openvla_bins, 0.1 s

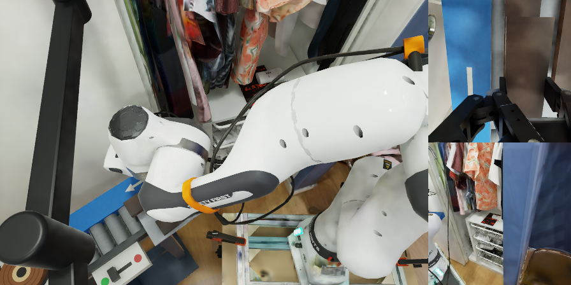R -149 122 781, -2 46 89, 61 71 -35, 45. Camera 968, 0 -45 -89

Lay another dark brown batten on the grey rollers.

118 134 125 128 128 128 15
